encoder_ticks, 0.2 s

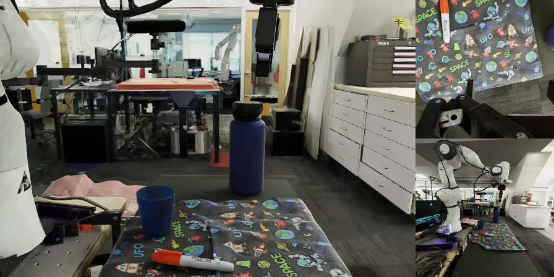R joints 0 -14 6 -130 8 113 13, 453 71 310, -7 9 -99, 20 98 8, 88. Camera 363 -539 325, -1 98 -21, 100 1 0
2044,1884,2116,563,2136,3339,2201,88

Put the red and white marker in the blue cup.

2027,1980,2091,618,2140,3272,2152,88
